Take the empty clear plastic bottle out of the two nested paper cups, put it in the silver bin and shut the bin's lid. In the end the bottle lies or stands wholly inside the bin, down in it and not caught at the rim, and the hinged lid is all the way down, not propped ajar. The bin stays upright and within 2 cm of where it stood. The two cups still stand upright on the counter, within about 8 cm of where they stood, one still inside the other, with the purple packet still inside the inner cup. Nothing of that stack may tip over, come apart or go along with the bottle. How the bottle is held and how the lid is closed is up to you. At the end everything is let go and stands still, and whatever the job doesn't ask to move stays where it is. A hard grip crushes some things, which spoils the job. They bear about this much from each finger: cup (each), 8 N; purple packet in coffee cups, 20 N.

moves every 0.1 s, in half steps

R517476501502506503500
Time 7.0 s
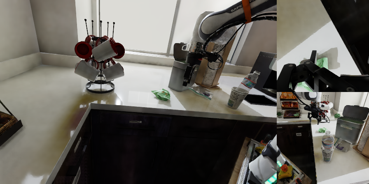C525 R573564419494599490450488414088e649453339

R534452504505512504500
R564418506510522508500
R592392504512528511500
R615382500515532512500
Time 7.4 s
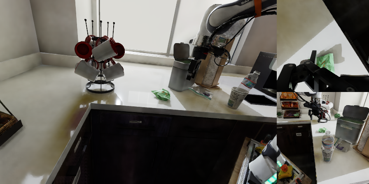C525 R580554422489599494442489419088e655454333

R630384493515534512500
R638396490518536512500
R642408490518536512500
R630428490517532511500
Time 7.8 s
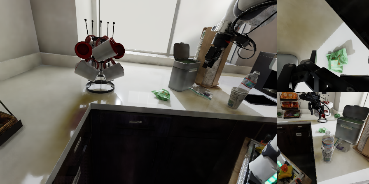C525 R598537424482598505430491429088e668458317

R618446489513528508500
R606458490512526507500
R577476490508520504500
R577480492508518504500
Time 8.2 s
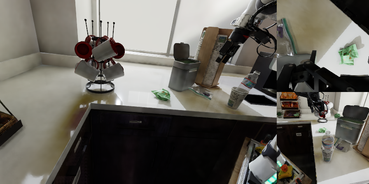C525 R612530424478597512423491437088e673464305

R582482494508520504500
R594480497508522504500
R578484494507518503500
R580486495508518504500
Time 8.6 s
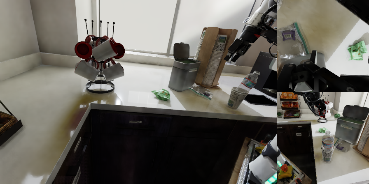C525 R623526425477596518417490444088e675467299

R585488494508518504500
R598490495509520506500
R579492493508516504500
R580496495508516504500
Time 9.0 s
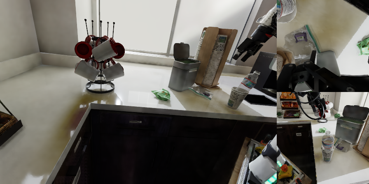C525 R635524426475594523413489452088e675471293

R584498497509516503500
R595500499509516503500
R578500499508512502500
R579502500509512503500
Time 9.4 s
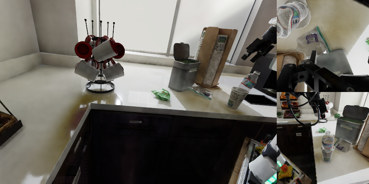C525 R647524426475593528409487460088e674474288

R583504502511514502500
R595504506512516504500
R575504505511512502500
R577504504511512502500
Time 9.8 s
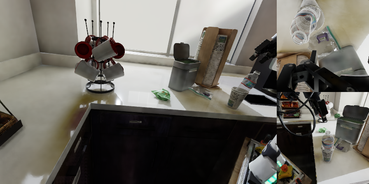C525 R658523427475591533407486467088e673476286

R573504505511512502500
R574504506511512502500
R567504504509510503500
R553502503508508502500
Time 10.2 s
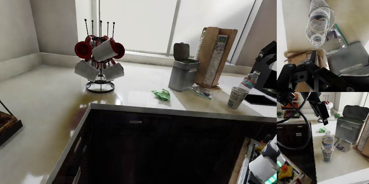C525 R668524428474589537405484473088e672477284

R544500502507506500500
R540500502506504498500
R538498503506504498500
R538498503506504498500
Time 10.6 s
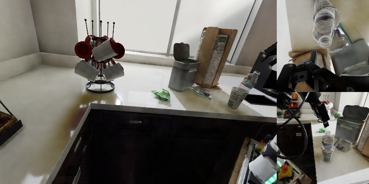C525 R672524428474588539405483475088e672477283

R535498503506504498500
R535498503505504497500
R535496503505504497500
R533496502505502497500
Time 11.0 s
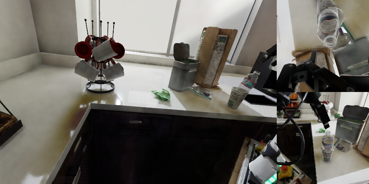C525 R675524428474588541404482477088e672477283

R528496503505500497500
R523498502504500495500
R518498502504500495500
R516498502
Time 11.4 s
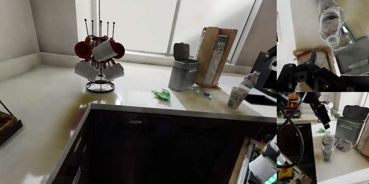C525 R676524429474587541404482478088e672477283

R516498502
R516498502
R513500501
R509500499
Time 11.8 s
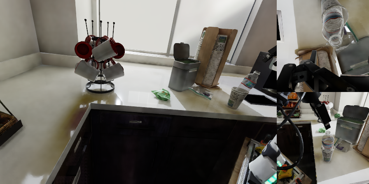C525 R677524429476587542404484477088e671477283

R504500499
hold
hold
hold
R493522507
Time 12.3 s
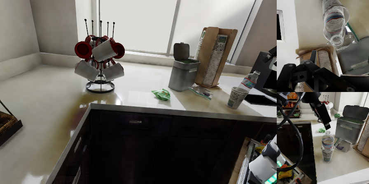C525 R678524429476587543404485477088e671477283

R488542515
R482566524501500502500
R478582529
R478578529
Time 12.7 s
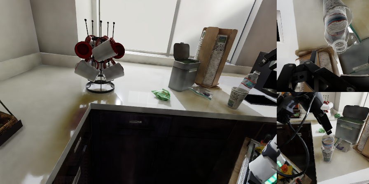C525 R677532431476587544404485478088e672476284

R477568527
R482542519499498503460
R487524513499498503460
R491510508499498503460
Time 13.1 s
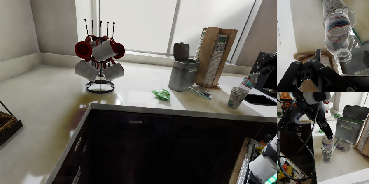C525 R675538433476587544404484478070e672474286

R493504507501498502460
R492504506500500500460
R490504507498500501460
R491504504498500501460
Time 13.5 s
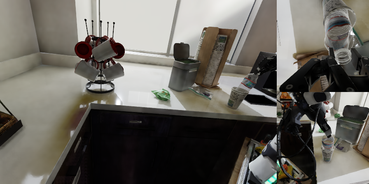C525 R675538434475586544404484477029e673474287

R493504504498500501466
R497502502498500501476
R498502501498502501485
R500502500498502501485
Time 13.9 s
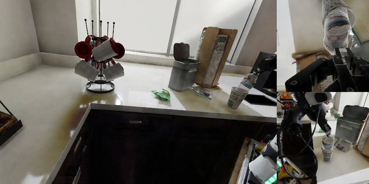C525 R674539434475586544404484476015e673474287

R500502500498502501485
hold
hold
hold
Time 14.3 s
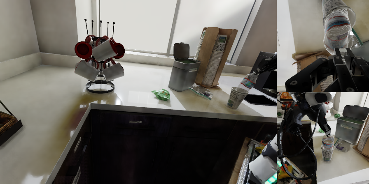C525 R674539434475586544404484477015e673474287

hold
R500478500
R500458500
R500424500
R501396497
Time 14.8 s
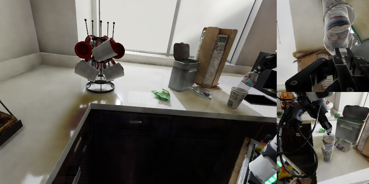C525 R675534435476587544404484478015e673474288

R495376496501496497490
R489368495502494496490
R473374503503490491490
R458382513506486487490
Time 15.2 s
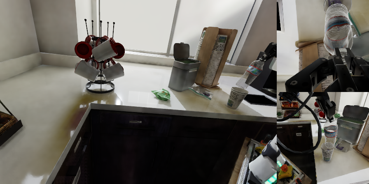C525 R674517436479587545404490475015e673473288

R434394531505484482490
R416402546504482481490
R406410557503482479490
R404412566502482477490
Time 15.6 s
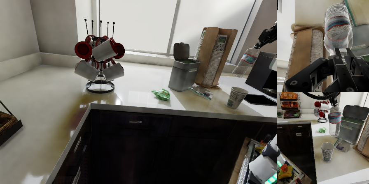C525 R662503443483586548406501466015e673470294

R407414566502484474490
R411416569502484474490
R426426559502486477490
R441436549500488478490
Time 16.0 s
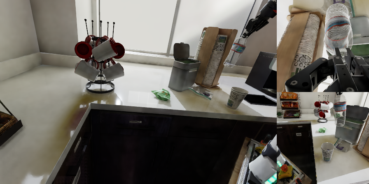C525 R648492453488586550410512459015e670463304

R467456529497494485490
R487472513498498489490
R501484502497500492490
R506488494
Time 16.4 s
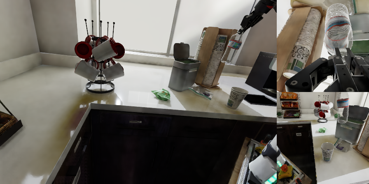C525 R645489457491586550411515457015e668460309

R505490489
R504490488
R502492492
R501496494
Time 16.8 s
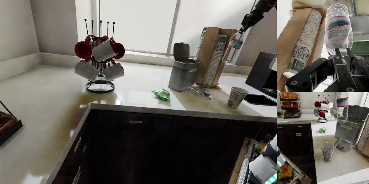C525 R645488456492587549411516457015e667460309

R502498496
R503500498
R504502499
R504502499
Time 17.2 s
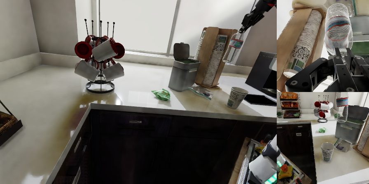C525 R645488456493587549411517457015e667460309

hold
hold
hold
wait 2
R476504518502496496490
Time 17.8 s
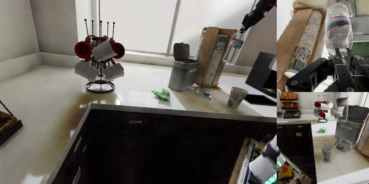C525 R645488456493587549411517457015e667460309

R452506536502494492490
R453506538503494491490
R442504553505494489490
R437500564507494488490
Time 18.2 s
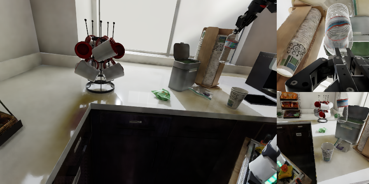C525 R638490460496587549414522454015e664458312

R435498565507494488490
R427496570507492488490
R422496574507492486490
R427494570507492488490
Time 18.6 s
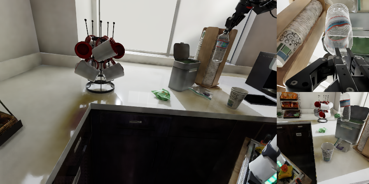C525 R629491467501587550418529451015e660455320

R423494572507492488490
R420494575508492487490
R425494571507494488490
R422496574507494488490
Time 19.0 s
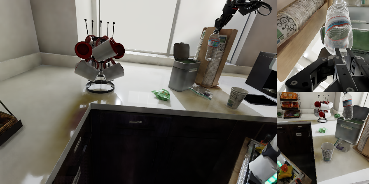C525 R619492475505585552422536449015e654454329

R418494576508492487490
R423494572508492487490
R419494573508492487490
R417494574508492487490
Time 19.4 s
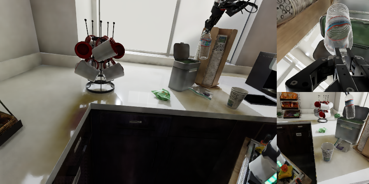C525 R609493484510584554427543446015e649453338

R419494570507492488490
R419498573507492488490
R417504574507492488490
R436502559506496491490
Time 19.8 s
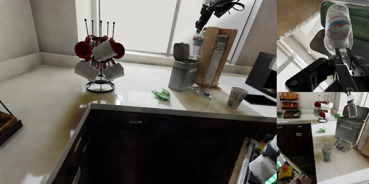C525 R599494492513582556433549444015e643454347

R448522549506496494490
R462538540506498494490
R475560531505498497490
R483576525
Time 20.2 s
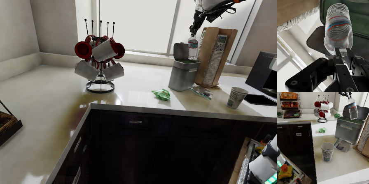C525 R595501497516581557435552444015e639455353

R489582517
R498588511
R503588508
R506588506
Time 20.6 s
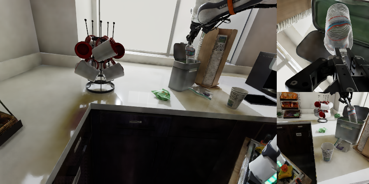C525 R595515499516581557436552444015e638456356

R506590506
R506592506
R504592507
R503588505
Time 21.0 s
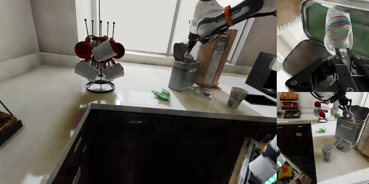C525 R596529500516581557436552444015e638457358

R502578506
R502564506
R501552504503498505490
R499538506505498504490
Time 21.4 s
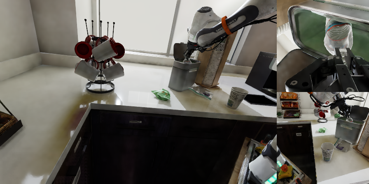C525 R597540501516581557436552444015e637458361

R498530504
R498524504
R497520502
R498518504
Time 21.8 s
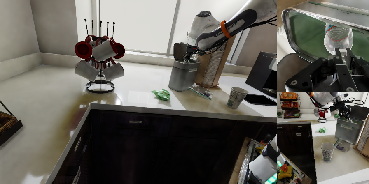C525 R598544501516580557436553444015e636458362

R498516504
R498516504
R498516504
R495510503502498503533
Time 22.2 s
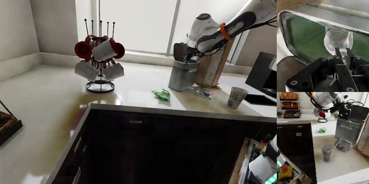C525 R598547501516580557436553444015e636458363

R495504503502498503533
R494500502503498505533
R494498502503498505524
R494498502503498505515
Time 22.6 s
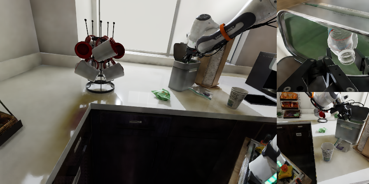C525 R598547501515580558436552444046e636459363

R496500501502500503505
hold
hold
hold
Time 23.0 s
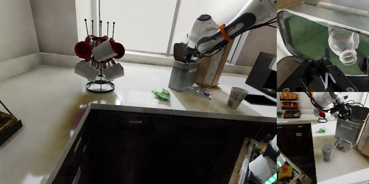C525 R598548501514580558435552444049e636459363

hold
hold
hold
hold
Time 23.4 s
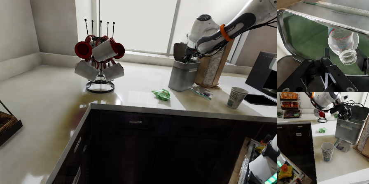C525 R597548501514580558435552444049e636459363

hold
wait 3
R502474499494500506500
R501450497490500514500
R497416499482498524500
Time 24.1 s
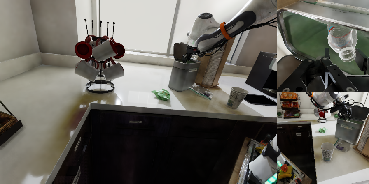C525 R597545501511582557432548444049e637458362

R494392502478496529500
R487380506475494531500
R476380511473494535500
R460382519471492536500
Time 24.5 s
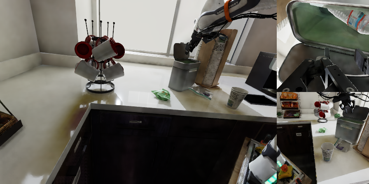C525 R596527502497588547425529440049e638457360

R445384529470492539500
R431396544472490538500
R417412560474490534500
R410444574481490525500
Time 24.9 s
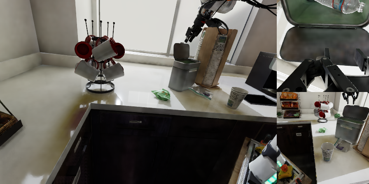C525 R589510504481591536422508438049e637459365

R403472586486490519500
R420492575492490513500
R421504576494492509500
R424508577494494509500
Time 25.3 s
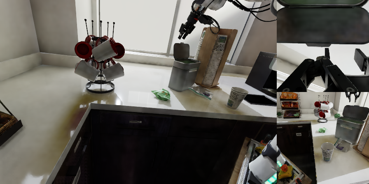C525 R579508513477592533423504436049e631467378

R434504563496494508500
R435518562496496508500
R438532558496496508500
R449556546496496508500
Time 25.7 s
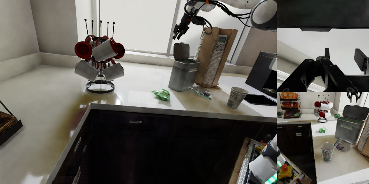C525 R572511521477592533424504436049e626475387

R460576534496496508500
R476582518497496509500
R486578507498498508500
R502554482497496509500
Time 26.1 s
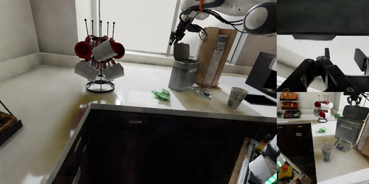C525 R570523525478592532423504436049e625478390

R516532458497496509500
R532504433497494509500
R547486416498494508500
R546482417498494508500
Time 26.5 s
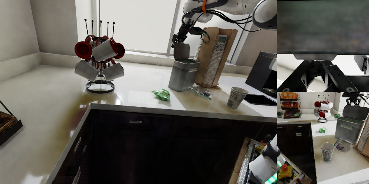C525 R574524520478592532422503437049e628472385

R551490411498492508500
R555502406496492508500
R548510417497494507500
R550522416497494507500
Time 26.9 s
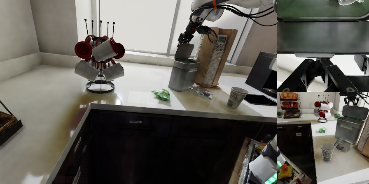C525 R583523510477592532423503437049e633464374

R549530415498494508500
R545532422498494508500
R542544426500494507500
R539554429500494507500
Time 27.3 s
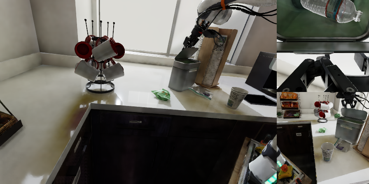C525 R590528501477592531423502437049e637459366

R530568440500494507500
R523576448500494507500
R515572461502494506500
R510566472502494506500
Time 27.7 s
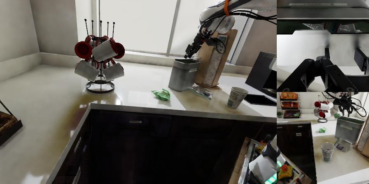C525 R594539495476592530423501436049e639457361

R504540481502494506500
R499518488502496506500
R500500500500500500500
R500500500
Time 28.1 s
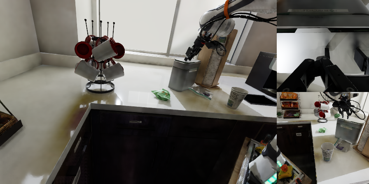C525 R595541495476592531423502436049e640457361

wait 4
R501478494
R505454489
R509422482500500500540
R515396476498500501540
R517392475498500501538
